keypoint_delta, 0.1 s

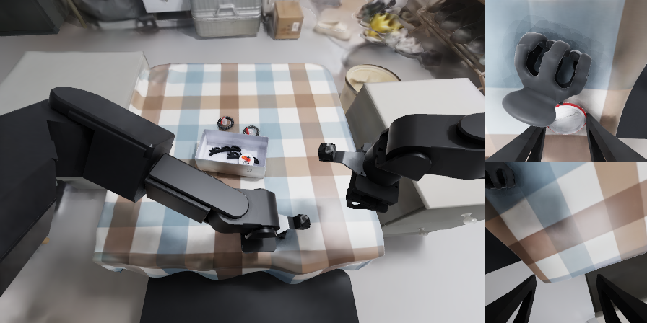R 234 415 167, 0 100 0, 41 0 91, 65. L 31 531 102, -1 100 -2, 6 -2 -100, 42. Base. Camera 545, 0 87 49, 100 0 0

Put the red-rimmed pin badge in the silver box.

R500500500498500496502500504 L490474522503502524492500480 B500500500
